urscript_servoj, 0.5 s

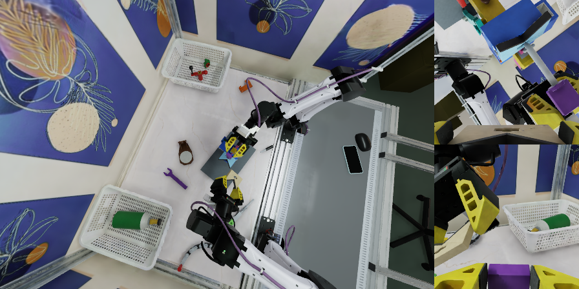R joints 34 77 37 43 -36 1, 278 0 267, 34 94 3, 94 -34 2, 25. L joints -10 79 67 -55 61 -74, 248 105 235, 1 -89 -45, 77 -28 57, 67. Camera 293 115 847, 8 -22 -97, -95 -31 -1
servoj([0.5934, 1.3435, 0.6520, 0.7445, -0.6330, 0.0154]) # right
rq_move(186) # right
servoj([-0.1786, 1.3773, 1.1646, -0.9661, 1.0715, -1.2994]) # left
rq_move(71) # left

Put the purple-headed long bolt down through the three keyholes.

servoj([0.5901, 1.3602, 0.6212, 0.7568, -0.6365, 0.0123]) # right
rq_move(255) # right
rq_move(184) # left
